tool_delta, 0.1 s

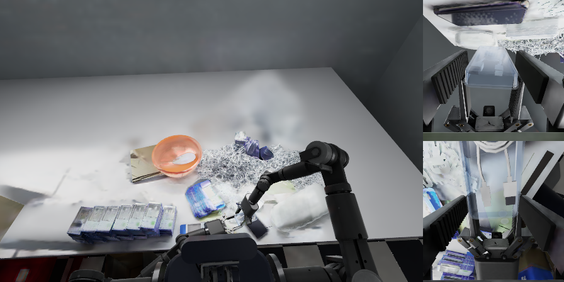R 147 1169 481, -23 97 -5, 34 3 -94, 62. L 142 1195 479, 90 24 38, -39 1 92, 58. Camera 1280, -1 74 67, 100 1 0

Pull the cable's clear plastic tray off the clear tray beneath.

R500499497500501500489 L502500500500501500488
